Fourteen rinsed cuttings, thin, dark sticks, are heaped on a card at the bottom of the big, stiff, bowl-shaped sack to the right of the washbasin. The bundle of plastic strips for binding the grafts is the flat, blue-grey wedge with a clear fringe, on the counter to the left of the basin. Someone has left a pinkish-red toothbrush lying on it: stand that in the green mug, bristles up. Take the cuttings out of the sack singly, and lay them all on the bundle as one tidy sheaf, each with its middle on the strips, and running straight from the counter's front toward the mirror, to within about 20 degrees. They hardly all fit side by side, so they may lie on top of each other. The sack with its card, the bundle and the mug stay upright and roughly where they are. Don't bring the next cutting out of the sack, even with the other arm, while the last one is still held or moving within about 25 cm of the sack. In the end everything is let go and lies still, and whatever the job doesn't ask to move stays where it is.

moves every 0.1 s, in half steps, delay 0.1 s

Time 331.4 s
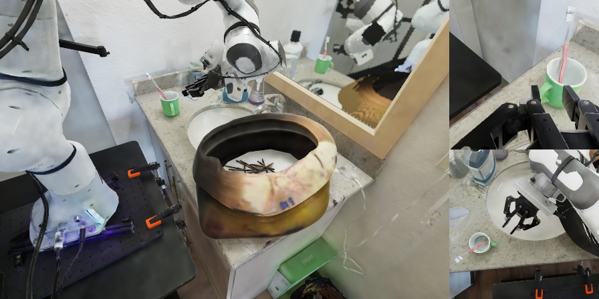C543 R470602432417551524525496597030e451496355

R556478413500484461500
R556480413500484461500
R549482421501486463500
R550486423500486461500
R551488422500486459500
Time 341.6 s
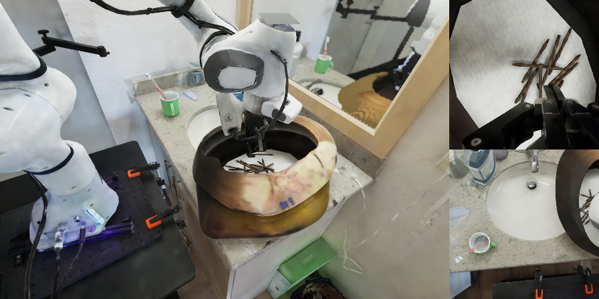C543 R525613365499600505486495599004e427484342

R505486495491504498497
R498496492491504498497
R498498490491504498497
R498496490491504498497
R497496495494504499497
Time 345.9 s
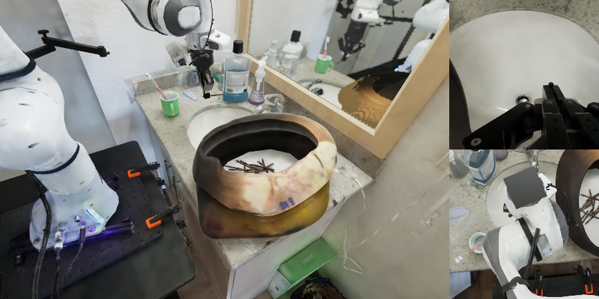C543 R489604428507600501465501594004e413483349

R472536595504496499497
R477534586504496501497
R476536591506496501497
R474536593506496501497
R469540600506494501497
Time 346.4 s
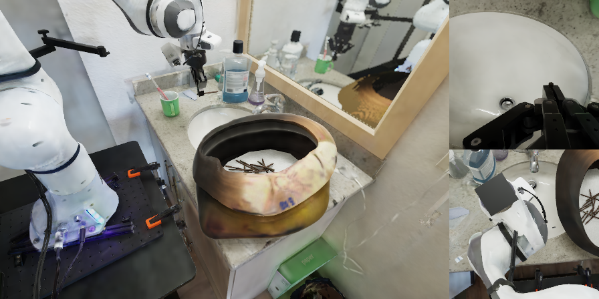C543 R483609439509600501462502592004e418484353

R473534587504496501497
R472536591505496503497
R471536596507496503497
R466540605507496503497
R471536590507496503497
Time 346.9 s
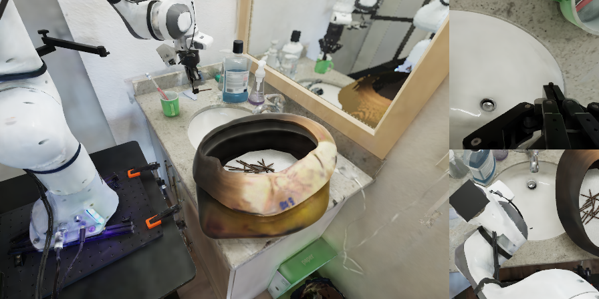C543 R476613452510599502459502591004e425486359

R468538592505496503497
R467538597505496503497
R460540604507496503497
R467536590505498503497
R467538590505496505497
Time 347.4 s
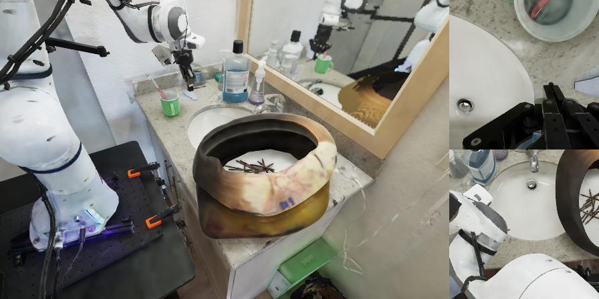C543 R469618465511599503455502589004e431490367

R468540592505496503497
R465542599505496503497
R470538584
R469542586503498504497
R472542583501498504497
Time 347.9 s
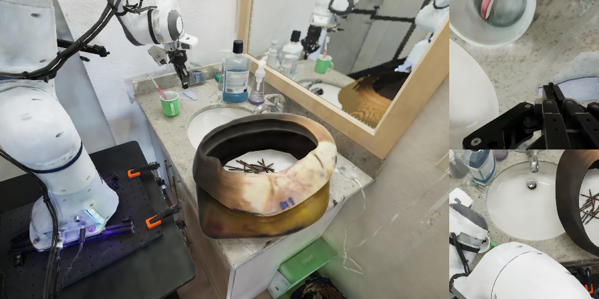C543 R462622478512599505452501588004e435496375

R472544583500498502497
R476540572
R483546557
R492548542
R497548533
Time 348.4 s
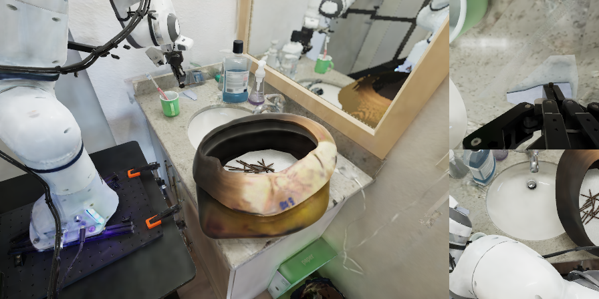C543 R457627488512599505450501587004e437501383

R498546529501500504497
R497540527
R495536527
R495534527
R493534528
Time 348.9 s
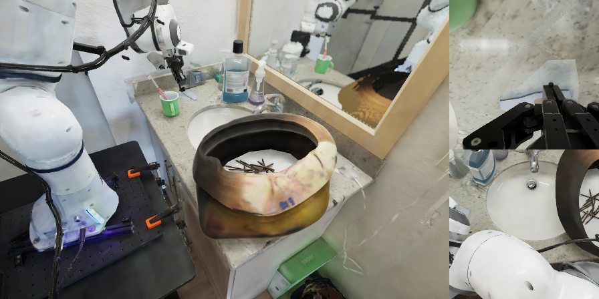C543 R457633489512599504450502587004e438505387

R493534528
R495530527505502503497
R497524525505502503497
R497520523505502503497
R497516523505500503497
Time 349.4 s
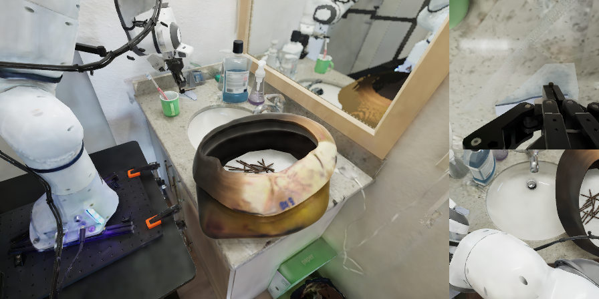C543 R456635490512599504450503587004e439506389

R498516521505500503497
R498516521505500503497
R497516517
R498512513
R499506506
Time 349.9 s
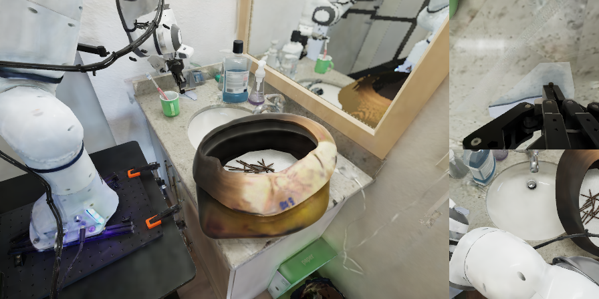C543 R456637492511599505450501587004e439508390

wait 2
R500496498
R500496498
R499496496
R499496496
R499496496
R499496496
R499496496
R499496496
R499496496
R501496496
R501498496
R499498496
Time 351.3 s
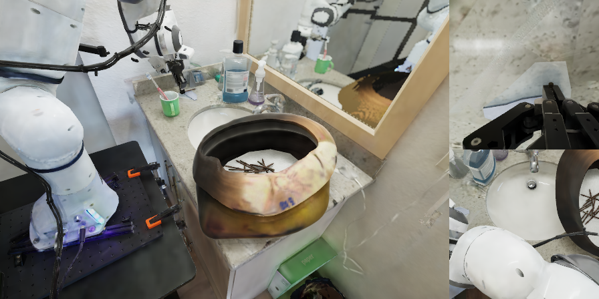C543 R456638494511599506450500587004e440509390

R499500496
R499500496
R499500494
R499500494500502500514
R499500494500502500512
R499500496500500500511
hold
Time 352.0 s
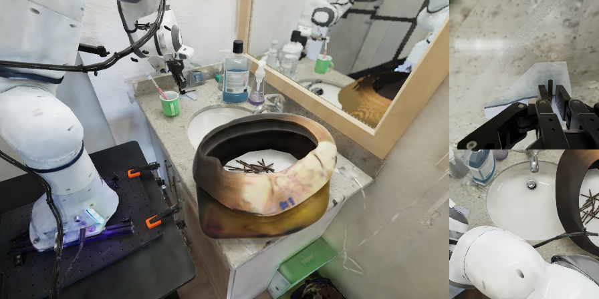C543 R456637493511599506450500587016e440508390

hold
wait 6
R500468490
R502438479500496500500
R513428454500488502500
R522430430496480503500
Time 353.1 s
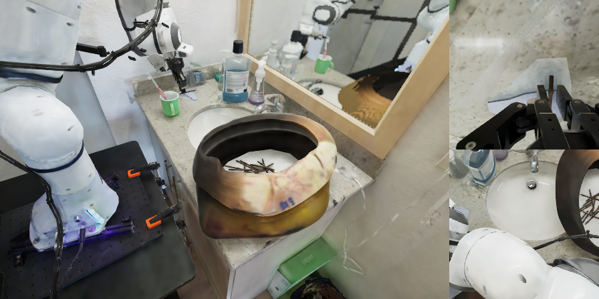C543 R457634493512599507450500586017e439506388

R526444417495476505500
R528456409495472505500
R528464409495470505500
R528466409495468507500
R517474431497474507500
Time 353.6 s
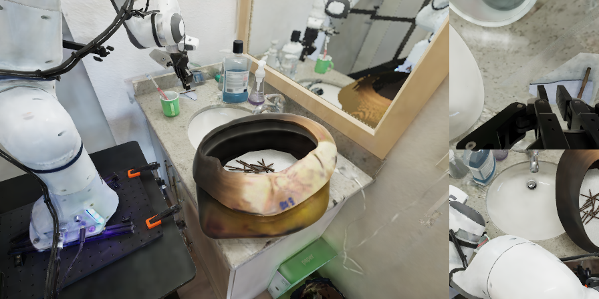C543 R464624479512599506438503578017e436497377

R517472433499474506500
R519470433499470506500
R524466426499468506500
R521470441501474504500
R522468438501474504500
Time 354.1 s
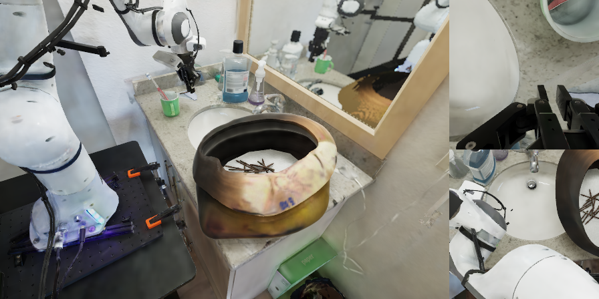C543 R471620465509599505426503567017e433491367

R521468434501470504500
R526464427501468504500
R521468443500474502500
R523468440500472502500
R522466438500470502500
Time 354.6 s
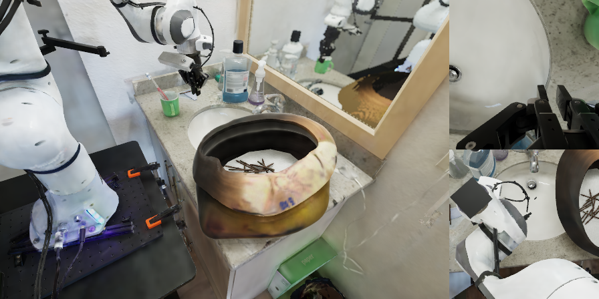C543 R478615453508600505416504555017e427487360

R528464429501466504500
R523470442501474504500
R526468438498472502500
R527466433498470502500
R530464427497468505500
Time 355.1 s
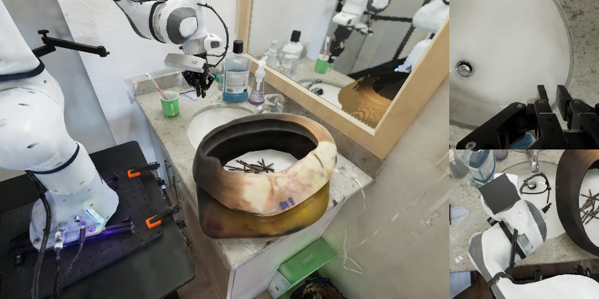C543 R484611441507600506409504540017e420485354

R524468440499474504500
R524468440499472504500
R526468438499470504500
R530466429499466504500
R520472449499474504500
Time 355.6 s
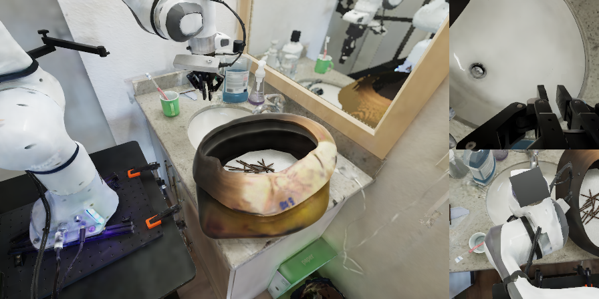C543 R491606428506600505403504525017e415483349

R522472449499474504500
R524472446499470504500
R524474448499472506500
R533472440499470506500
R536472438501468506500
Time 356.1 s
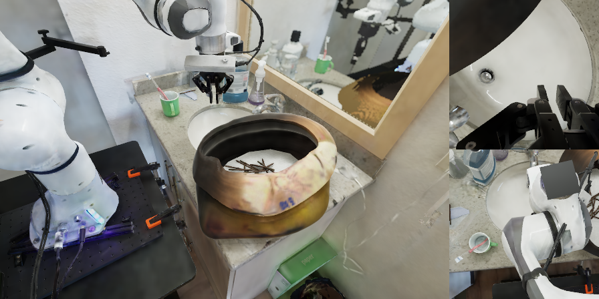C543 R497602415505600503401505509017e411483346

R532474447501470506500
R538474445501468506500
R542476445499464504500
R541478453499466504500
R549478451499464504500
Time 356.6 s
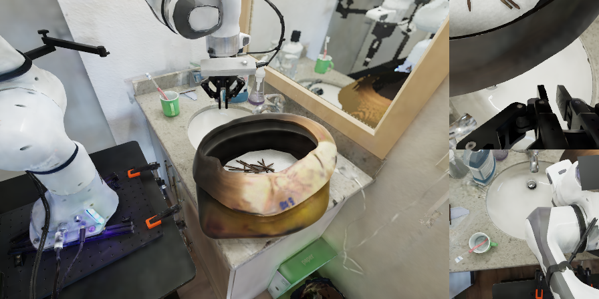C543 R504599403504600503400504492017e410482343

R559478447499462504500
R557480452497466505500
R565484448497464505500
R573488448495460505500
R568494455495462505500
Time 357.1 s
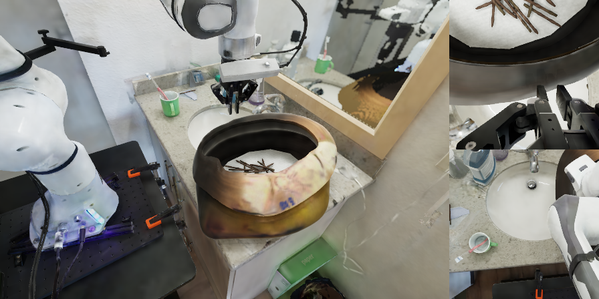C543 R512595391503600503404504473017e412482341

R576504454495462505500
R580512453495460505500
R575514458495464505500
R573530459495468505500
R570540461495472505500
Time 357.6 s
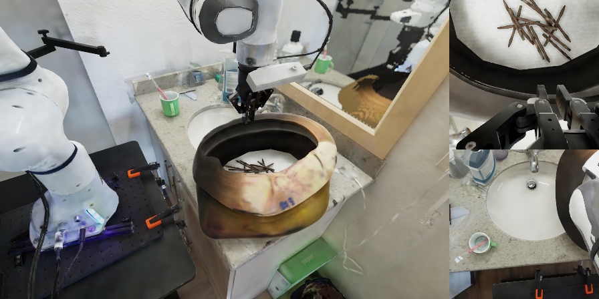C543 R522596381502600502411503454017e418483342

R566544464495474505500
R557534478496480503500
R550536486498486502500
R544534493498488500500
R542534494498490500500
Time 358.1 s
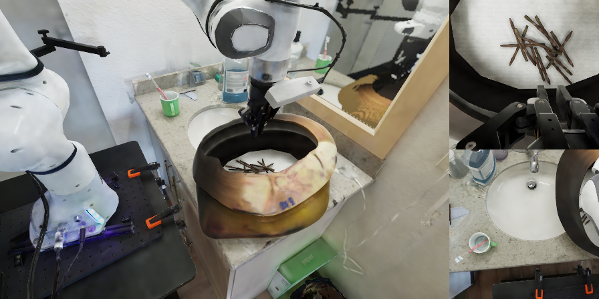C543 R528602374500600500416500446017e425484343

R539532492498490500500
R538528494500492500500
R536526495500492500500
R534524495500492500500
R534524495500492500500
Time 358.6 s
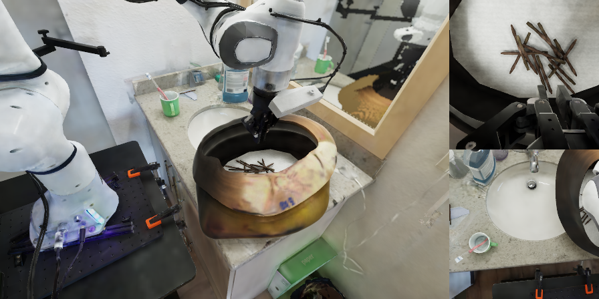C543 R530607372500600500417500444017e429485343

R534524495500492500500
R532518498500492500500
R529514500500494500500
R527510503500494500500
R527508505500494500500
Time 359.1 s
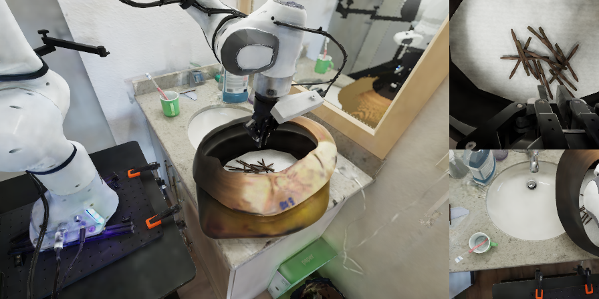C543 R531609371500600500417500444017e431485343

R527508505500494500500
R526508505500494500500
R523508503
R517506505
R509504504
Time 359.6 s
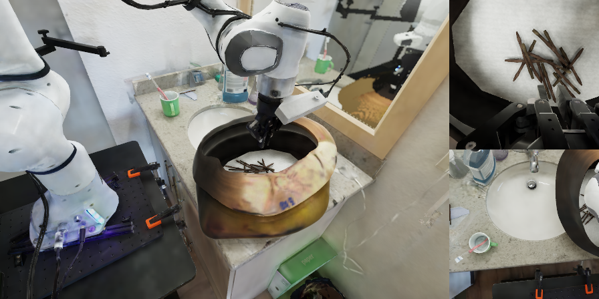C543 R534610371500600500418500442017e433486344

R503500504
R498498502
R496496501
R494496499
R494496499
